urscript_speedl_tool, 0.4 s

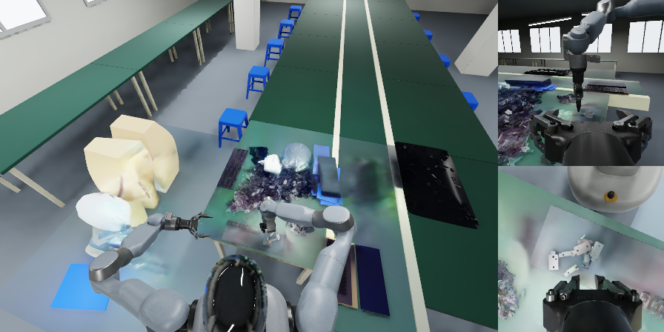R 88 1247 509, 0 100 0, -99 0 -11, 26. L -224 1100 485, 99 17 -1, -1 0 -100, 103. Camera 1284, -1 77 64, 100 2 0

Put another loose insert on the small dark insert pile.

speedl(in_tool([0.001, 0.000, 0.002, 0.00, 0.00, 0.00]), a=5) # right
rq_move(190) # right
speedl(in_tool([0.000, 0.000, 0.000, 0.00, 0.00, 0.00]), a=5) # left
rq_move(0) # left
